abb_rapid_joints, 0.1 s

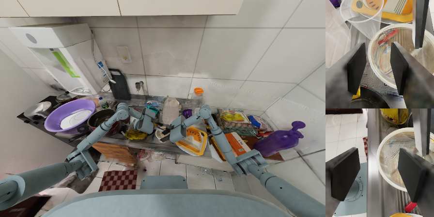R joints 143 -83 -118 -95 62 99 -25, 405 -1 110, -1 65 -76, 97 -19 -17, 50. L joints -128 -83 139 -109 -46 81 35, 481 15 102, 4 -67 -74, -99 9 -14, 32. Base. Camera 122 1 680, 69 0 -73, -1 -100 -1
T_ROB_R: MoveAbsJ [143.4,-82.7,-117.7,-95.3,62.4,99.3,-25.1], vmax, fine, tool0;
T_ROB_R: g_MoveTo 49.5;
T_ROB_L: MoveAbsJ [-128.2,-83.2,138.8,-109.2,-46.2,81.2,35.4], vmax, fine, tool0;
T_ROB_L: g_MoveTo 31.8;
Set_base [0.0,0.0,0.0];

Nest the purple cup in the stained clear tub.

T_ROB_R: MoveAbsJ [144.1,-82.4,-116.8,-96.0,63.3,100.8,-24.4], vmax, fine, tool0;
T_ROB_R: g_MoveTo 87.9;
T_ROB_L: MoveAbsJ [-128.9,-82.6,138.2,-110.3,-47.1,82.3,34.7], vmax, fine, tool0;
T_ROB_L: g_MoveTo 31.9;
